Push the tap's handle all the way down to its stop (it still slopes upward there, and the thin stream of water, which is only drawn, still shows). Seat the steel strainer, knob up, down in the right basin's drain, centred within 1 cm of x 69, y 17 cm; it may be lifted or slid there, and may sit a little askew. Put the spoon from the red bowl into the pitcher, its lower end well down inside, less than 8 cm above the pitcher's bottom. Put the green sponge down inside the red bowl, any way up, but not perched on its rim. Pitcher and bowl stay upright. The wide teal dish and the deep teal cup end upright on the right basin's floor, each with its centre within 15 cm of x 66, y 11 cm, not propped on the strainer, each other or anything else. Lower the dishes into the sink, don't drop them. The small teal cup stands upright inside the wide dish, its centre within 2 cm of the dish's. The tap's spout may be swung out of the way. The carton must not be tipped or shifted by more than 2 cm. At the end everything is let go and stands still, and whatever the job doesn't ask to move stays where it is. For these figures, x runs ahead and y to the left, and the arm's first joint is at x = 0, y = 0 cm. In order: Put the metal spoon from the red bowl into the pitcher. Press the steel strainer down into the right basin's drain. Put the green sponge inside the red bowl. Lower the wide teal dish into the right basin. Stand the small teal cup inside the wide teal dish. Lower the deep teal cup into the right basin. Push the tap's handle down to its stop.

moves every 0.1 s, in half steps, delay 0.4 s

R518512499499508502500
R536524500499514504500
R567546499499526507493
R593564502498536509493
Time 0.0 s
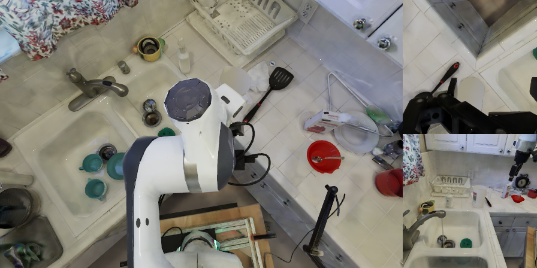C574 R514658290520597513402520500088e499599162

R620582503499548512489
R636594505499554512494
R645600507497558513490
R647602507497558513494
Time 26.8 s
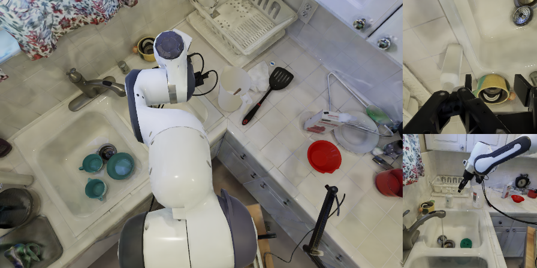C574 R472692367488591539409505459058e496600230

R410656536497468508510
R419662538499470507505
R422664541499470507509
R425662540502472507505
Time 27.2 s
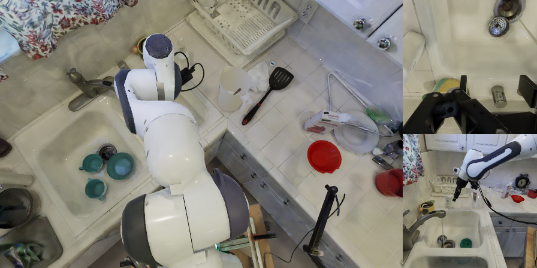C574 R455705366479593530425504434069e495605239

R429664541502472507509
R432666541503472505505
R442670541503476505505
R451674543503482505500
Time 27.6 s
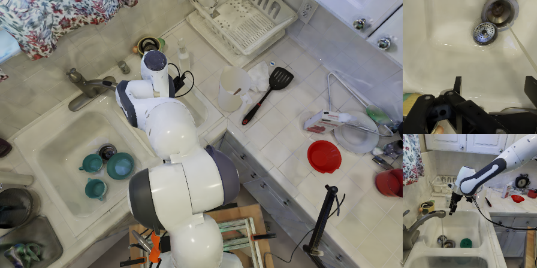C574 R444729366474594523435501424080e493615252

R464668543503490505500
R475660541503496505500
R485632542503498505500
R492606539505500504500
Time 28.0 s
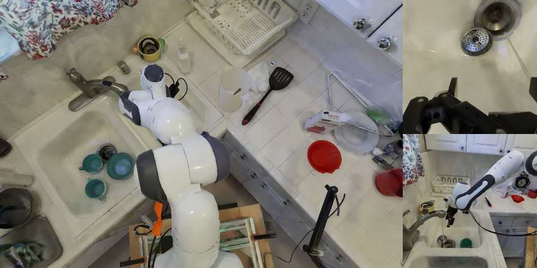C574 R435754366471594519446500416088e491630264

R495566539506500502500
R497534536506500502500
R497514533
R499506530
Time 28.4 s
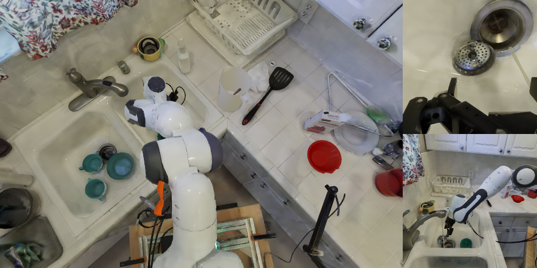C574 R432776366469594517449498414088e489645272

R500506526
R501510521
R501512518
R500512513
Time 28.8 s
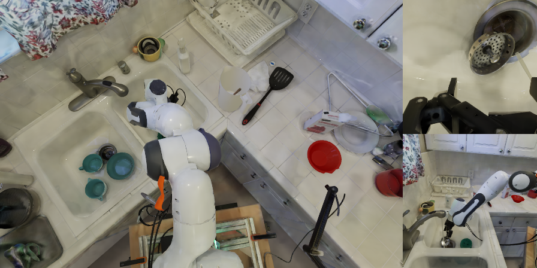C574 R431781368469593518449499414088e489651273

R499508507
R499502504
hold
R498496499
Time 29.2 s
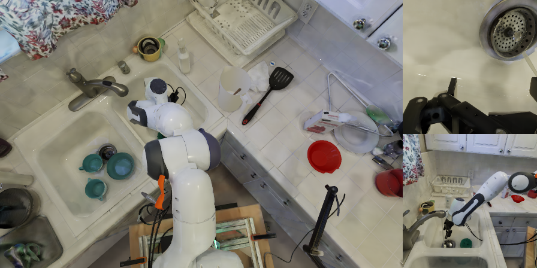C574 R431781370469593519449500414088e489652274

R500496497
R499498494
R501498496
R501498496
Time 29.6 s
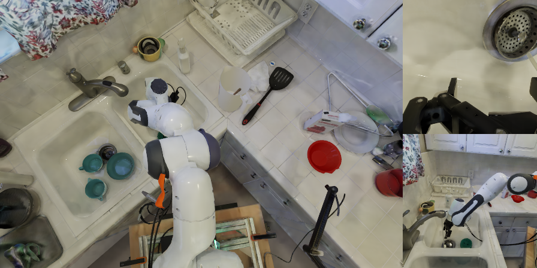C574 R431783372468593519449501414088e488654274

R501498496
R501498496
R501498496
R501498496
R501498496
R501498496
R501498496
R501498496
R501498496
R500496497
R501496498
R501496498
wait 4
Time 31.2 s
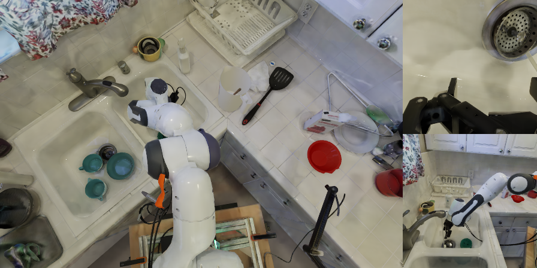C574 R431782371468593519449500414088e488654274

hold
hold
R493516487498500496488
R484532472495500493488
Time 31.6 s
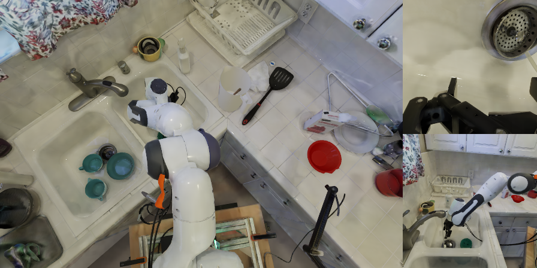C574 R431782371468593519449500414088e488653274

R472550458493500489476
R463562450493502487486
R461562452494502488476
R464560459494504488487
R477544477498504493489
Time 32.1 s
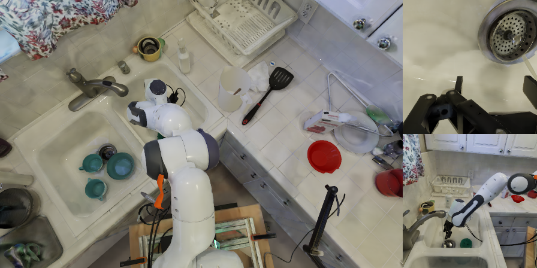C574 R431784369469594518450500414075e487654274

R489530494
R498520506
R501514511
R499514512
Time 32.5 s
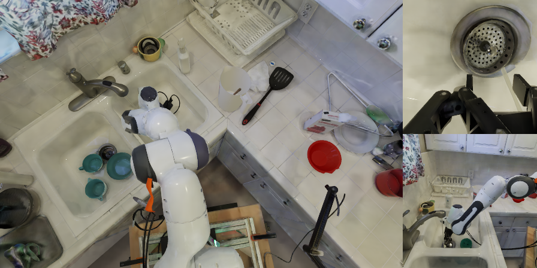C574 R425791360475596513450499413052e480655273

R494512511
R493512509
R493508509
R494504508
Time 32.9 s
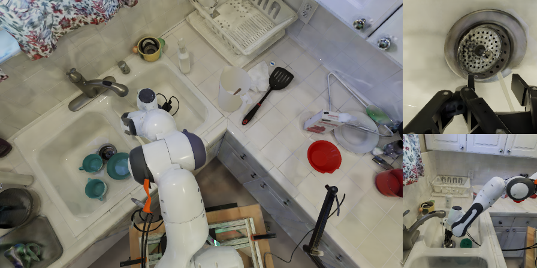C574 R425793359476596513450499414050e478655273

R493502505
R496498502
hold
hold
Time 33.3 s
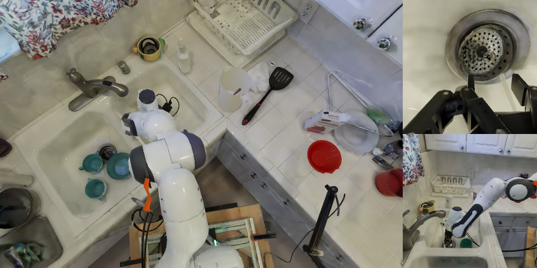C574 R425794360477596514449500414050e478657273

hold
hold
R498506499
R496514502
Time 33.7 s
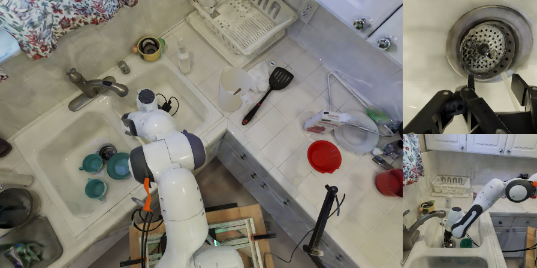C574 R424795360476596515449500414050e478658273

R495520503
R492526507
R493528505
R495526506
R496522505
R498520506
R499520504
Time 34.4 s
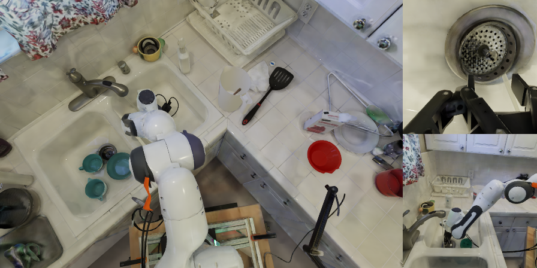C574 R424797361476596514449500414050e478660273

R499520504
R500516503
R499510502
R499506502
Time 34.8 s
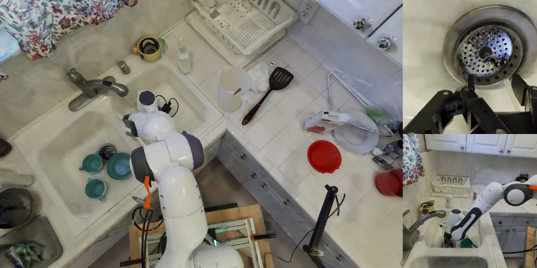C574 R423800361476596514449500414050e477663274

R499504502
hold
hold
hold
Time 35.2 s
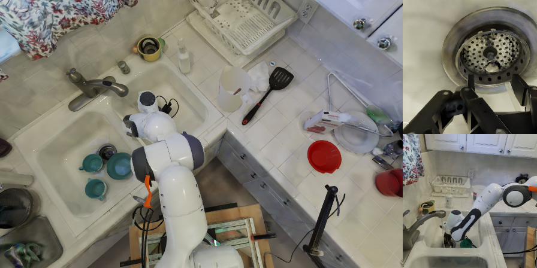C574 R423802361476596514449500414050e477664274

hold
hold
hold
hold
hold
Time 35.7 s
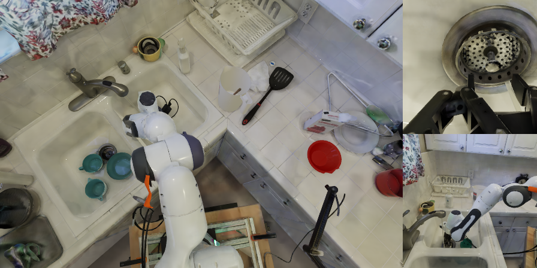C574 R423802361476596514449500414050e477665274

hold
R508476496
R517452491
R534434479500484497500
R553422465499470494500
R573426446497450490511
R584434429494434488511
R591442416494424485514
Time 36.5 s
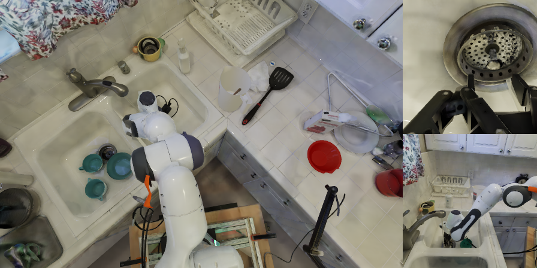C574 R423800362476596515449501414050e478664274

R590448411494420485506
R587450408494418485511
R586450407494418485506
R584448409494416485511
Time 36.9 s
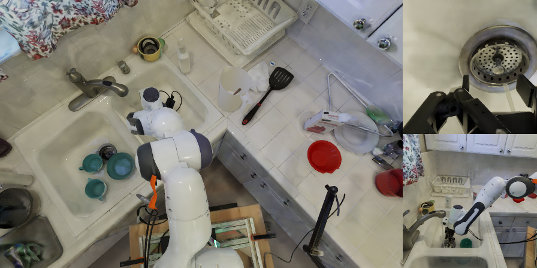C574 R432793360478597512471505405062e484655274

R586448410494416485506
R584448413494420485512
R581450413494422485507
R566454422494434488508
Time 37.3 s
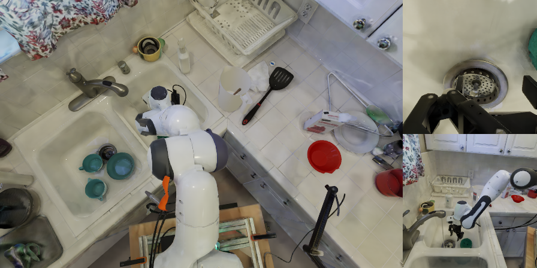C574 R445789352483598505511506401074e494647273

R554458431495446491500
R534464443495464493500
R520470455495478496500
R510474462494488498500
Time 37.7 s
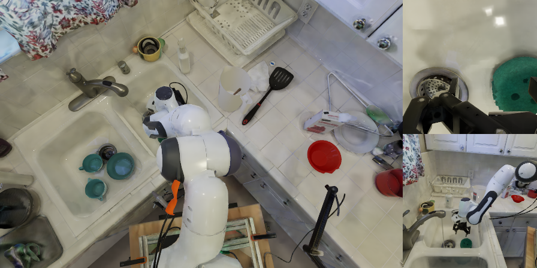C574 R457786345491600499548504413086e501640270

R506478467494492498500
R506478469494494498500
R507478472494494498500
R506480477
